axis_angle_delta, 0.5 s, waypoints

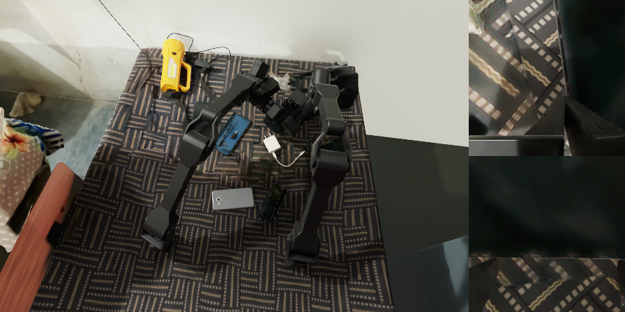R 479 -213 92, 32 13 -94, 72 -67 16, 85. L 523 -109 93, 30 -56 -78, -77 -62 15, 0. Camera -164 -16 897, 50 3 -87, 10 -99 2

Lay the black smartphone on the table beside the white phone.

right position: -0.8 1.5 0.6; rotation: 0.15 -0.09 0.98 2.7; gripper: 8.5
left position: -1.7 0.6 0.4; rotation: -0.24 0.39 0.89 1.4
